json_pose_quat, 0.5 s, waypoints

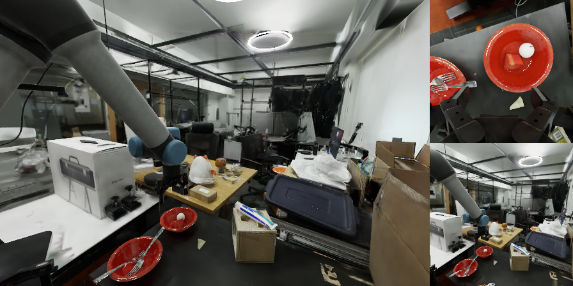R 528 219 187, 0 0 -100, 100 3 0, 85. Camera 237 -381 556, 65 73 -19, 75 -66 2
{"arm": {"position": [0.528, 0.219, 0.187], "rotation": [0.002, -0.696, -0.718, 0.000], "gripper": 0.085}}

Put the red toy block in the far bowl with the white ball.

{"done": true}
